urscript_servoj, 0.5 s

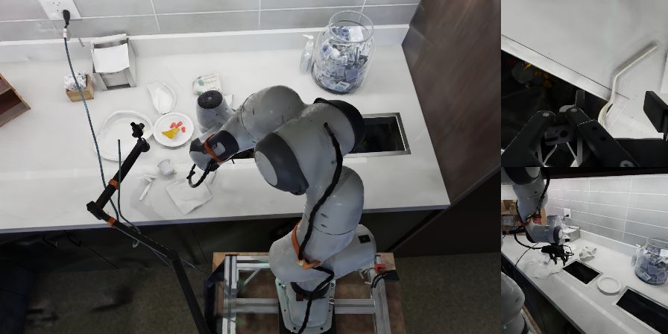R joints 12 10 23 -141 -9 152 11, 397 286 76, 1 1 -100, -51 86 0, 61. Camera -231 168 1257, 45 0 -89, 1 -100 0
servoj([0.2074, 0.1798, 0.3969, -2.4548, -0.1559, 2.6603, 0.1865])
rq_move(78)

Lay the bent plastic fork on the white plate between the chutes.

servoj([0.2522, 0.2672, 0.3716, -2.3665, -0.2097, 2.6303, 0.2378])
